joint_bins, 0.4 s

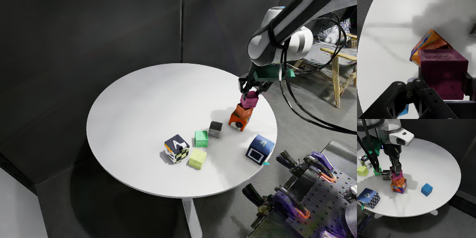R joints -3 22 -14 -129 9 150 12, 521 -159 180, 0 -1 -100, 57 82 -1, 48. Camera 218 488 676, 55 -45 -70, -62 -78 1

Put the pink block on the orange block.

129 128 128 128 128 128 128 22
